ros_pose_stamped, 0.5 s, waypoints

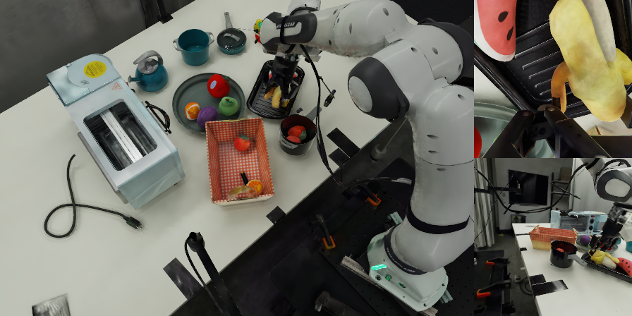R 591 -92 56, -10 36 -93, -99 -8 8, 59. Camera 113 469 1059, 35 -29 -89, -65 -76 -1
pose: {position: {x: 0.5914, y: -0.0921, z: 0.0564}, orientation: {x: -0.716, y: 0.671, z: 0.166, w: 0.099}}
gripper: {position: 0.0594}

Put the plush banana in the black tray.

pose: {position: {x: 0.5952, y: -0.0914, z: 0.0461}, orientation: {x: -0.718, y: 0.671, z: 0.155, w: 0.102}}
gripper: {position: 0.0205}
